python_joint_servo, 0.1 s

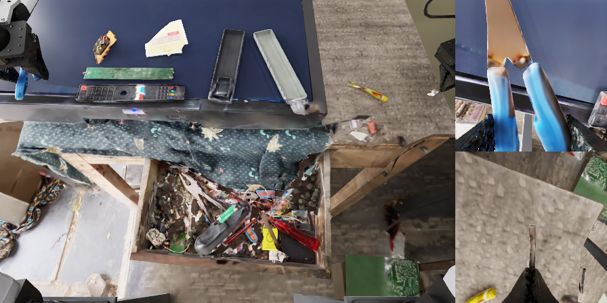R joints -17 133 123 -76 8 54, 440 -466 84, 2 -15 -99, -95 -31 3, 3. L joints 8 116 115 -82 0 -3, 408 367 166, 12 2 -99, 17 -98 0, 49. Camera 59 -2 550, 44 1 -90, 0 -100 -1
right.servo_j([-0.299, 2.322, 2.147, -1.333, 0.136, 0.947])
right.gripper.move(0.003)
left.servo_j([0.135, 2.028, 2.008, -1.425, -0.004, -0.049])
left.gripper.move(0.049)

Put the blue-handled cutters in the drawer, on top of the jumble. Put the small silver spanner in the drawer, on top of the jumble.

right.servo_j([-0.300, 2.259, 2.165, -1.394, 0.138, 0.946])
right.gripper.move(0.000)
left.servo_j([0.122, 1.980, 2.054, -1.485, -0.007, -0.062])
left.gripper.move(0.008)
